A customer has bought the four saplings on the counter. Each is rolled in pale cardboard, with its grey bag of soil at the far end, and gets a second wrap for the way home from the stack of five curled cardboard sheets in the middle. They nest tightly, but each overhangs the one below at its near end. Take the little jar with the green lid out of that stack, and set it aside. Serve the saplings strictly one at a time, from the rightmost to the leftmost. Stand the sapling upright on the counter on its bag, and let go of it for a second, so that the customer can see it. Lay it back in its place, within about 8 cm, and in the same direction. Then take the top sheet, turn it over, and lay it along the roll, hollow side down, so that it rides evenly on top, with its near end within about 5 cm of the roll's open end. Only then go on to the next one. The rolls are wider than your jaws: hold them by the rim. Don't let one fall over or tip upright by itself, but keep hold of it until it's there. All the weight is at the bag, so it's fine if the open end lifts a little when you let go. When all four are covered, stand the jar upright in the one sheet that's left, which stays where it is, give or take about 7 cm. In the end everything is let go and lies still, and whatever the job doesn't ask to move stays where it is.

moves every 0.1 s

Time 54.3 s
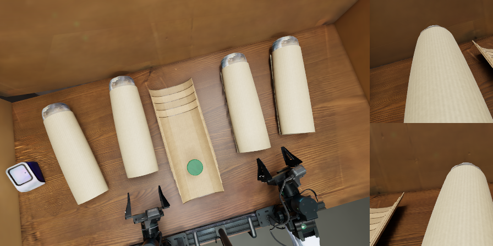C581 R579710256459499591589520540102 L466715225478505598594526520103

R486505496495499496500
R472509491489497492500
R477504493490500492500
R485492496493505491500
R483492497493507491500
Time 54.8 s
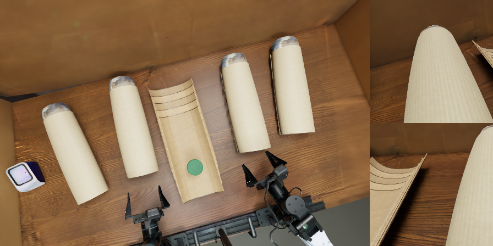C581 R567717251450517585586517547102 L466715225478505598594526520103

R486492498494506493500
R485494500492508493500
R481493499491507493500
R480491499493505495500
R478491499492506496500
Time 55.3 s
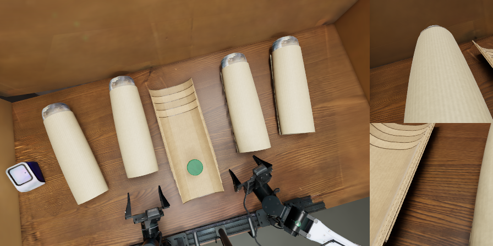C581 R555722247453541578587508548102 L466715225478505598594526520103

R473492497490504496500
R474491498492504498500
R471492496492503498500
R467494494490502496500
R469490496492502498500
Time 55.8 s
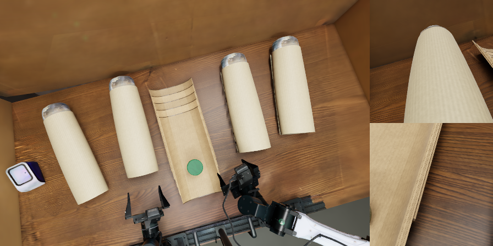C581 R544725243460561569587502548102 L466715225478505598594526520103

R466493496491502498500
R462495493489501497500
R464494494490500499500
R463496492489499499500
R464497490489499498500
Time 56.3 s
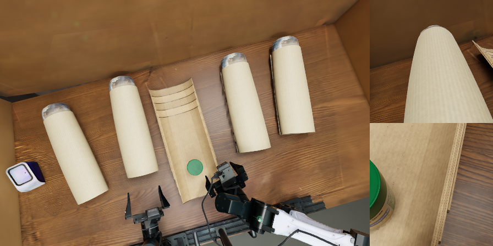C581 R533728240469575559587498549102 L466715225478505598594526520103

R462498490489498498500
R472496493492499501500
R476495494493499501500
R477495494494499500500
R475496495494499500500
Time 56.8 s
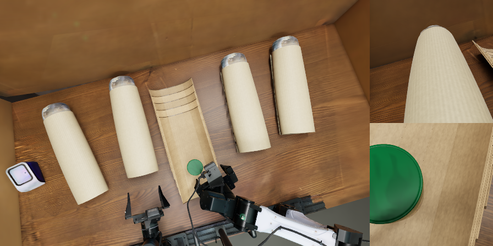C581 R525730238473583549586498551102 L466715225478505598594526520103

R478496495495499500500
R481496496496500501500
R482495496496500501500
R482495497496500501500
R482495497497500501500
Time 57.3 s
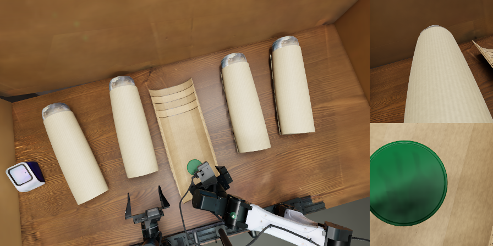C581 R521731236476587544585498552102 L466715225478505598594526520103

R483495497497500501500
R486495498
R488494499
R490494500
R491494500
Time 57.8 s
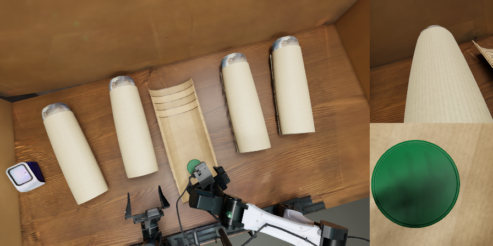C581 R519731236476588542585498552102 L466715225478505598594526520103

R491494500
R493495500
R496497500
hold
hold
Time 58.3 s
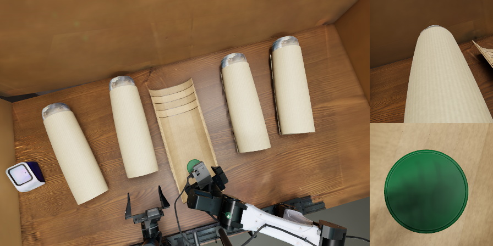C581 R517729236475587542585500552102 L466715225478505598594526520103

hold
R496511505
R492522511
R490531516501499500495
R495537517500499498495
R501541518500499496492
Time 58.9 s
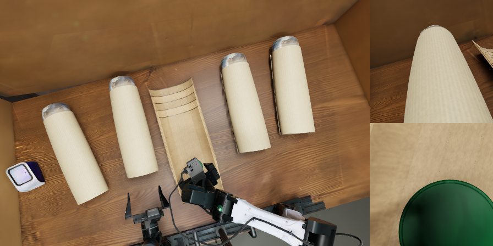C581 R510736240471585543586503552096 L466715225478505598594526520103

R502544517500499495494
R506533511500498495490
R510521505499498495490
R510511502499498497490
R509509501499499498490
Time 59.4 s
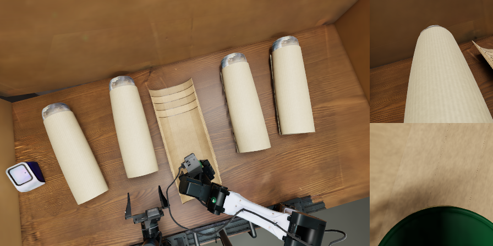C581 R509744244473586543586501552079 L466715225478505598594526520103

R508509500499499498490
R508509500499499498490
R507507500499499498490
R505504500500499499490
R502501501501500499490
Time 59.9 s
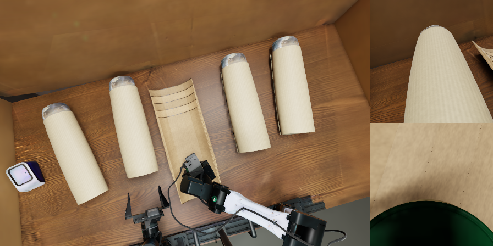C581 R511746243473587542585501553064 L466715225478505598594526520103

R502501500500500499490
R502501500500500499495
R502501500500500500495
R502477500500500500495
R503453500500500499505
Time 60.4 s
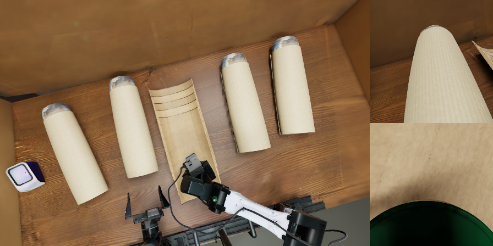C581 R513745243477589540585497553064 L466715225478505598594526520103

R502432503
R491415509504501509500
R485427511505501513500
R496434512505502511500
R511440512503503507500
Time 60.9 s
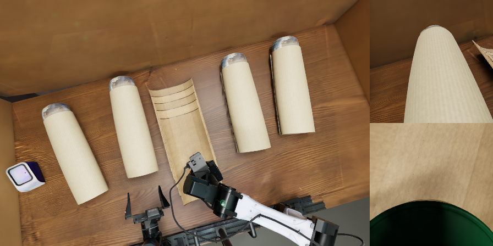C581 R518728243481590539585496552064 L466715225478505598594526520103

R524439516504505507500
R528435520505506510500
R532444519505506509500
R532455518505505508500
R531463516504504507500
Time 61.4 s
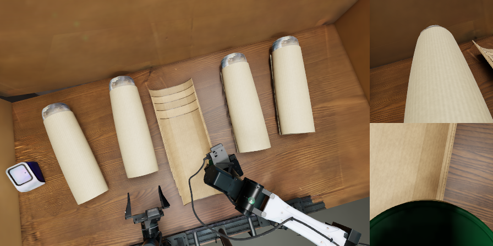C581 R532713250481589542590498544064 L466715225478505598594526520103

R523473510503502505500
R526480508503502503500
R531484509502503502500
R539483511502505502500
R529482508503503503500
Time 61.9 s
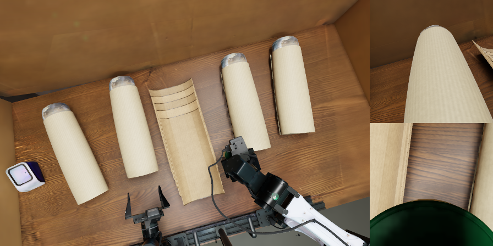C581 R546709255483588544593499537064 L466715225478505598594526520103

R528484507503503503500
R532486508502503502500
R539487511501505501500
R528486507502503502500
R527488506502502502500
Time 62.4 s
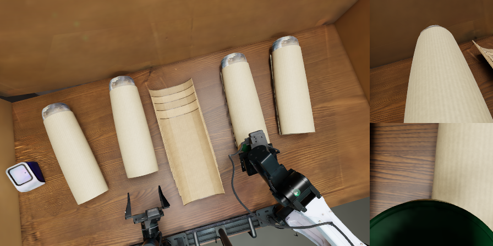C581 R559707260486588546595500530064 L466715225478505598594526520103

R531489506502503502500
R539489509502505502500
R528489505503502502500
R527490504502502501500
R531491504502503501500
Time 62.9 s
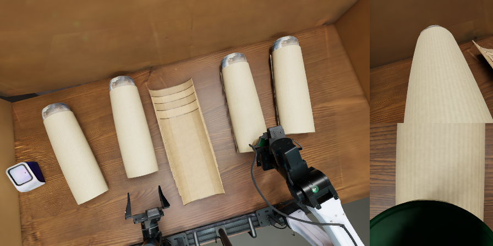C581 R574706264490588546598500522064 L466715225478505598594526520103

R538491507502505501500
R527491504503502501500
R526491502503502502500
R530492502502502502500
R537491504503504502500
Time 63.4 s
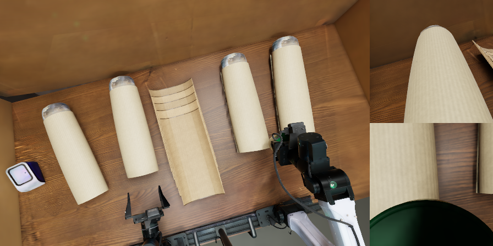C581 R590706267495588547599500511064 L466715225478505598594526520103

R525490503503502501500
R524490501503501501500
R528490502503502502500
R537490502503504501500
R525490502503501501500
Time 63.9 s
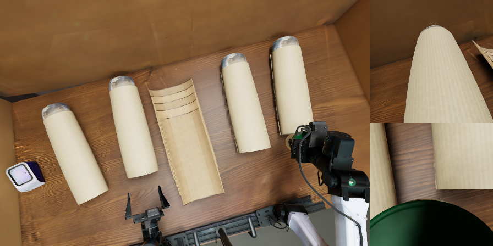C581 R605706267499588547600500501064 L466715225478505598594526520103

R524490502503501501500
R528490502503502501500
R536490503503504501500
R525489504504502501500
R525487505504501500500
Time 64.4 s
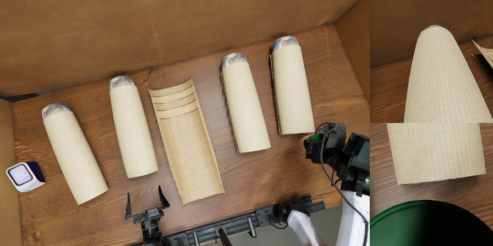C581 R619708266502589545600501493064 L466715225478505598594526520103

R529486505505502500500
R538486505505503500500
R527484506506501499500
R527483507507500499500
R532484507508501499500
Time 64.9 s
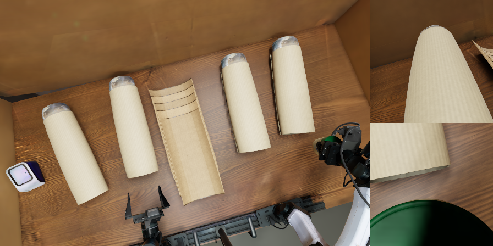C581 R632710263504590544599502485064 L466715225478505598594526520103

R541486506507503498500
R529485507507501498500
R528486507507501497500
R533487506507501497500
R541491504507503498500
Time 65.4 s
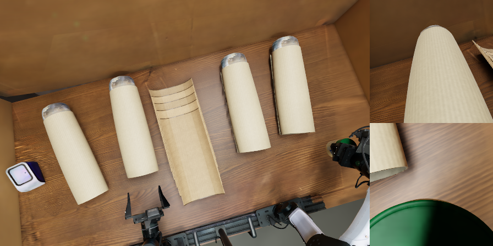C581 R646713261508590544597503478064 L466715225478505598594526520103

R531489505506501498500
R529491505506501497500
R533493506507501496500
R539497504506503497500
R537506502505502498500
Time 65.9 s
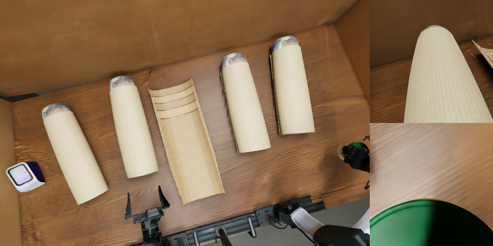C581 R658718259510589544596503472064 L466715225478505598594526520103

R534510503505502498500
R528510504506501497500
R519520503504500499500
R513529502503500501500
R510529502
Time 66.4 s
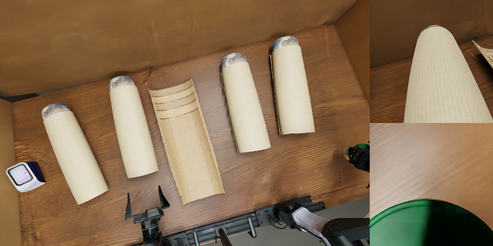C581 R670729258515588546595500468064 L466715225478505598594526520103

R506531502
R503529504
R501528504
R499519504
R500513505
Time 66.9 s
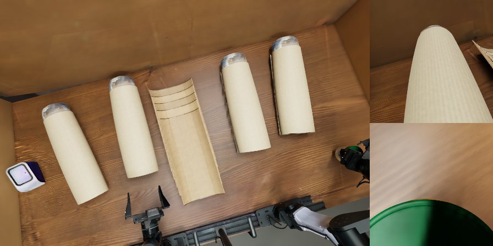C581 R671741257514588545595501468064 L466715225478505598594526520103

R501510506503500500500
R501510506503500500500
R500510505
R501507506
R501505506
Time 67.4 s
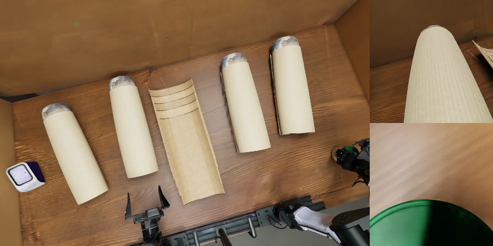C581 R671747257515588545595501468064 L466715225478505598594526520103

R501505506
R501505506
R501505506
R501502506
R500502505
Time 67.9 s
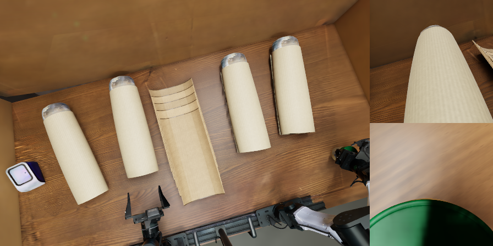C581 R671749257515587546595500468064 L466715225478505598594526520103

R500502505
R500502505
R500502505
R500502505
R499502504
R499502504
R499502504
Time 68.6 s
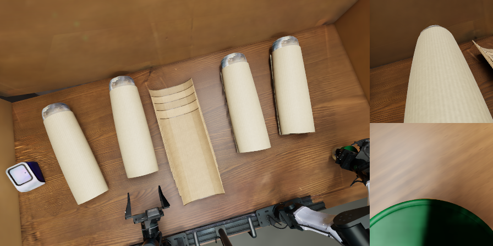C581 R672749257516587547595500468064 L466715225478505598594526520103

R499502503
R499502503
R499502503
R499502503
R499502502
R499502502
R499502502
R499502503
R499502502
R499502502
R499502502501500502528
R499502502501500502528
R499500501500500501516
R501495501
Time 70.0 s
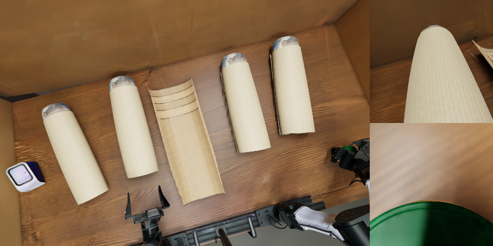C581 R671751258513587547595503469091 L466715225478505598594526520103

R502494501
R502495500
R500475497501501499500
R497456494502502500500
R498442500506505499500
R502438506510507497500
R495452509512511501496
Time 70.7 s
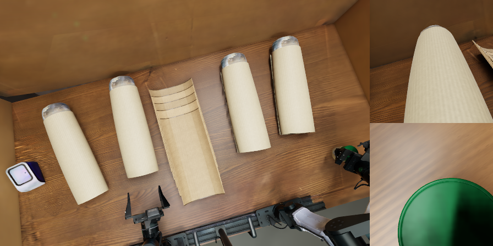C581 R667738256512587548593507464091 L466715225478505598594526520103

R488464511513513505500
R482474513514516510494
R475482514514517513500
R470488513514517516495
R470489513514517517500
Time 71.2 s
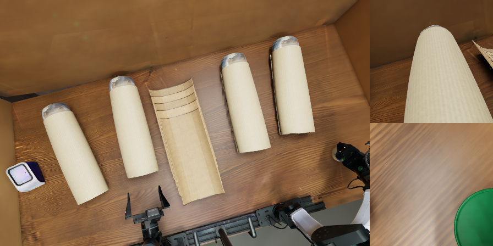C581 R661729260513580559584522451083 L466715225478505598594526520103

R471489512514517518500
R470490511514516519500
R469491509514516520495
R469491509514515521495
R469492508513514522494
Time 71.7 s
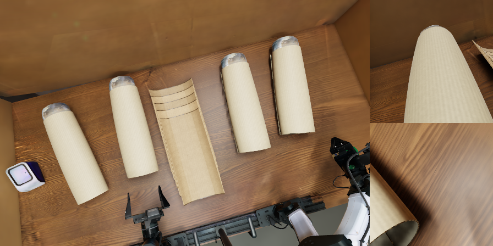C581 R649725264509569572564551442077 L466715225478505598594526520103

R469493507512513523500
R469493505512513524495
R469493505511512524500
R469494504510511525495
R469496503510510525500
